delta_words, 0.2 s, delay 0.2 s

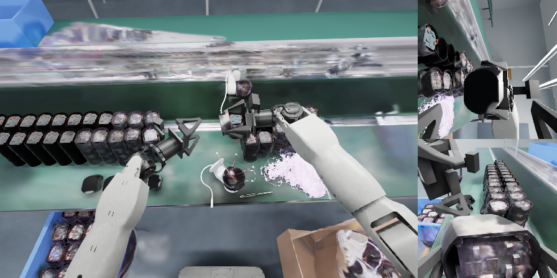R 60 567 436, -99 16 1, 1 0 100, 86. L -43 551 391, 74 9 67, 13 -99 0, 88. Base. Head 0 58. Camera 834, -1 84 54, 100 1 0

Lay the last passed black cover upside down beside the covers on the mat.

R left 22 up 6 near 18 tipnear 1 tipleft 8 close 17 L right 22 away 9 tipright 7 open 1 B500500500
